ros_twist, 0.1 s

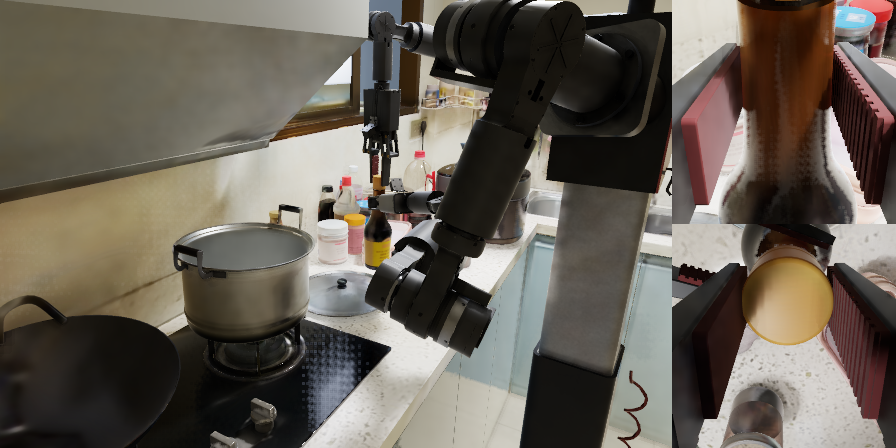R 436 17 255, 0 0 -100, 96 -30 0, 32. L 437 17 194, 76 -59 -25, -61 -79 0, 34. Camera -176 1043 529, 56 -77 -31, -81 -59 0

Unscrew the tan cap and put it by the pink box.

right_twist: {linear: {x: 0.000, y: 0.000, z: 0.013}, angular: {x: 0.00, y: 0.00, z: 0.71}}
right_gripper: {position: 0.000}
left_twist: {linear: {x: 0.000, y: 0.000, z: 0.000}, angular: {x: 0.00, y: 0.00, z: 0.00}}
left_gripper: {position: 0.000}
